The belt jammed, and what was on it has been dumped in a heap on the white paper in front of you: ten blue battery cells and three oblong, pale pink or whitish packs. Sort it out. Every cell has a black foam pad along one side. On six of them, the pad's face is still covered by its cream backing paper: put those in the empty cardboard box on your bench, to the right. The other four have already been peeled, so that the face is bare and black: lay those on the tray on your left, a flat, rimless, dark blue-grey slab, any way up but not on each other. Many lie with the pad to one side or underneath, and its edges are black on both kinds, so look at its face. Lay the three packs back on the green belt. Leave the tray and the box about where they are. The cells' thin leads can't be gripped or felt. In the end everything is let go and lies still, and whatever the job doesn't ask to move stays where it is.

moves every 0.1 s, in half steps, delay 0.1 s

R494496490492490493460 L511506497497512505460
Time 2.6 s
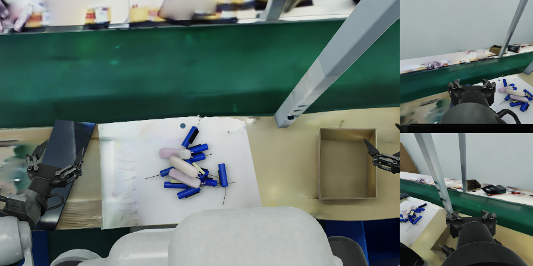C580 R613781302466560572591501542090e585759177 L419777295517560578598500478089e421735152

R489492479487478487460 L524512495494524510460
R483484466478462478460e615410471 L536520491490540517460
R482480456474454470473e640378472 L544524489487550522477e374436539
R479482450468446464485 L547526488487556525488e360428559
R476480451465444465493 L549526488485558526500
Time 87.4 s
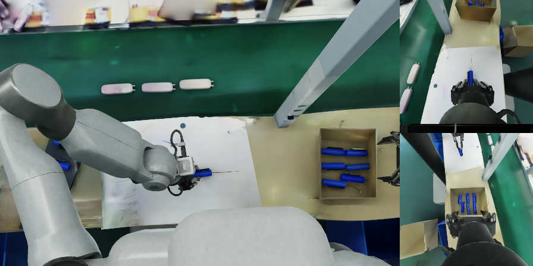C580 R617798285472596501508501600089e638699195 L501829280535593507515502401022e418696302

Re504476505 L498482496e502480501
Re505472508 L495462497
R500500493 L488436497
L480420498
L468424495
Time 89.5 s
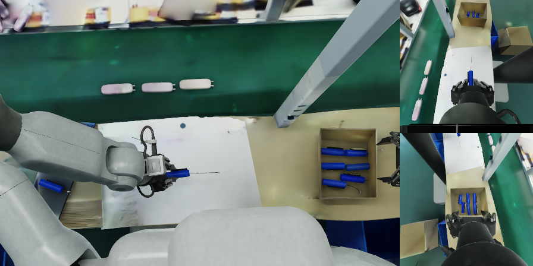C580 R617798285472596501507501600089e639693197 L484807278535593506511502401022e400672290

L376498477499512502490e425454415
L372500477500512500490e427456408
L372500477500510500490
L369500482499510502490
L367500481501512503490
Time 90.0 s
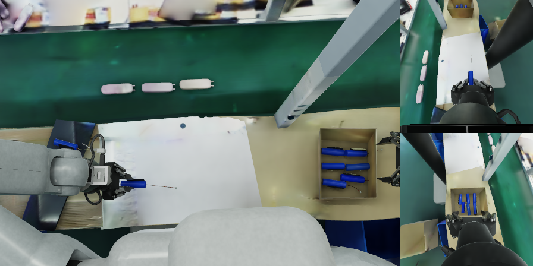C580 R617798285472596501507501600089e639693197 L454806271537593500498501400022e385660271

L363502484501512503490e474464431
L365500480499512502490e478472436
L364502486501512503490
L357504487502512504490
L348506489501512503490
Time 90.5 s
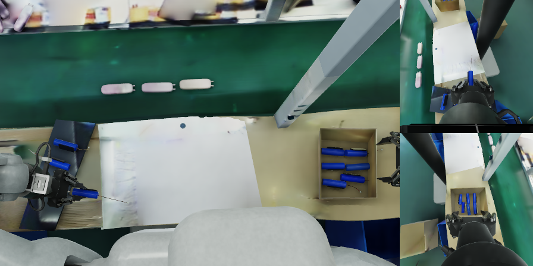C580 R617798285472596501507501600089e639693197 L422806265537593495484501401022e381652257

L354504487501512503490e484500467
L361500487502512504490e482504464
L404520482501512503490
L438544484501512503490
L483556485500508500490
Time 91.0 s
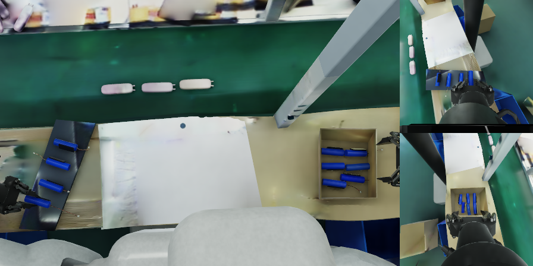C580 R617798285472596501507501600089e639693197 L392809260534593491471501404022e377654250

L504556493500504500490
L507548500e473550479
L497542501e475546476
L493524503502500501514
L495508504502500501513
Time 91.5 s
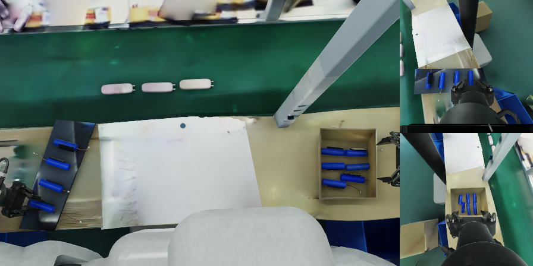C580 R617798285472596501507501600089e639693197 L392821258534593489468501405022e371666247

L498500503500500500511
hold
hold
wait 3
L499480502
L496460502
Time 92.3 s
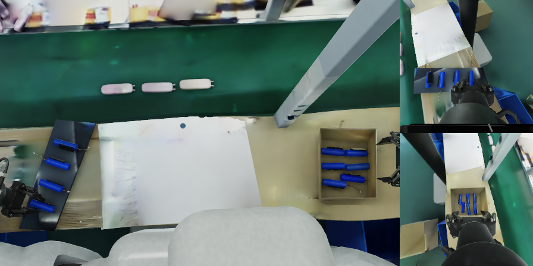C580 R617798285472596501507501600089e639693197 L391821258534593489468501405033e371665247

L492434505503500499540
L492418502501500498540
L492416502500500500540
L493420503502500501526
L497440498500500500515e525448482
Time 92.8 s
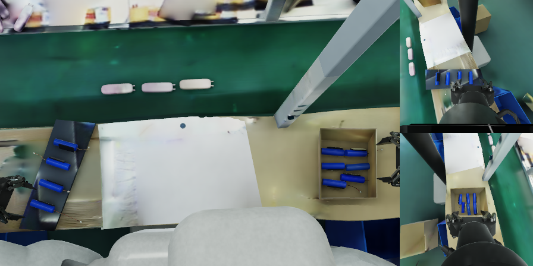C580 R617798285472596501507501600089e639693197 L389804259534593490468502405079e378650249

L498456499500500500506e515464479
L500478500
L500492500
L502500497
hold
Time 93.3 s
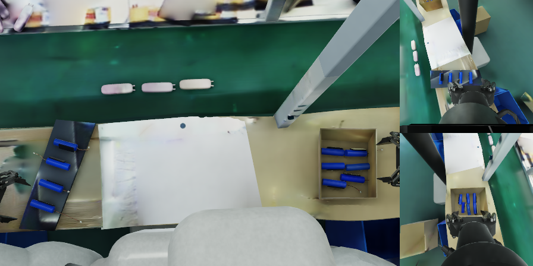C580 R617798285472596501507501600089e639693197 L389796260534593490468502405089e382643246

hold
hold
hold
hold
hold
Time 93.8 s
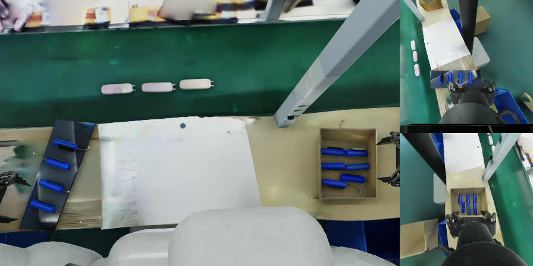C580 R617798285472596501507501600089e639693197 L389796259534593490468502405089e382643246

hold
hold
hold
hold
hold
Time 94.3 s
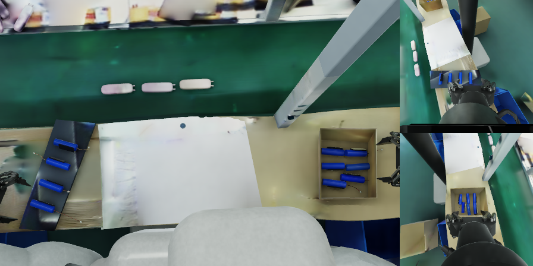C580 R617798285472596501507501600089e639693197 L389796259534593490468502405089e382643246

done
